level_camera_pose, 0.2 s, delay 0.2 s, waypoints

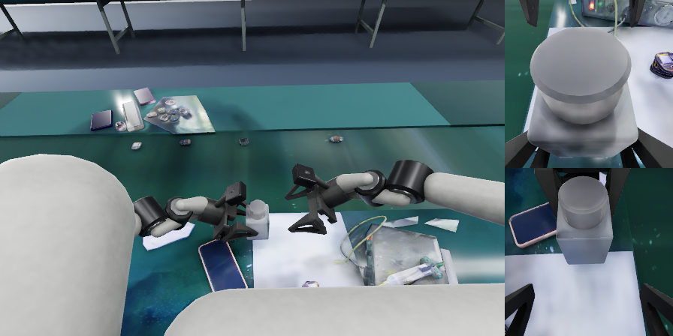R 83 496 339, -77 64 0, 1 1 100, 88. L -8 539 336, 87 50 2, 2 0 -100, 53. Base. Camera 630, -1 71 70, 100 2 0
R521624335423564500501501600088 L498635334587550502502500400053 B500500500

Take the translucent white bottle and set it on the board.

R506625333427568500501501600090 L498635334587550502502501400013
